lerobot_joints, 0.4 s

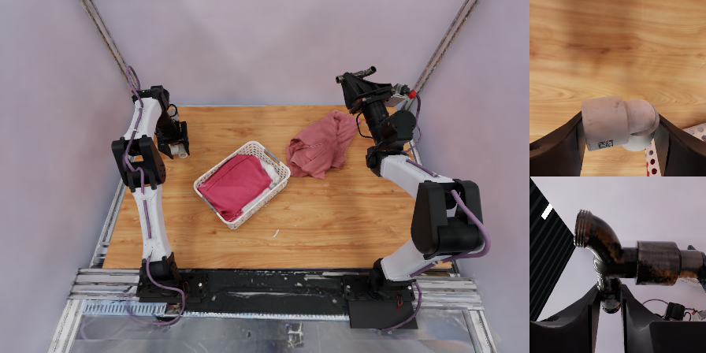R joints 3 94 56 63 -17 95, 468 -193 386, 85 34 40, 38 12 -91, 19. L joints 8 144 136 -78 4 -6, 461 358 57, 5 -6 -100, 25 -96 7, 59. Camera -115 12 855, 51 2 -86, 2 -100 -2
{"right_j1.pos": 3.4, "right_j2.pos": 94.1, "right_j3.pos": 56.0, "right_j4.pos": 62.9, "right_j5.pos": -16.6, "right_j6.pos": 95.2, "right_grip.pos": 21, "left_j1.pos": 8.0, "left_j2.pos": 144.5, "left_j3.pos": 135.7, "left_j4.pos": -78.3, "left_j5.pos": 4.2, "left_j6.pos": -6.4, "left_grip.pos": 67}

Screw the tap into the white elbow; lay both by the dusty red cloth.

{"right_j1.pos": 3.4, "right_j2.pos": 94.1, "right_j3.pos": 56.0, "right_j4.pos": 62.9, "right_j5.pos": -16.6, "right_j6.pos": 95.2, "right_grip.pos": 0, "left_j1.pos": 9.1, "left_j2.pos": 143.1, "left_j3.pos": 134.9, "left_j4.pos": -79.6, "left_j5.pos": 4.9, "left_j6.pos": 15.6, "left_grip.pos": 20}
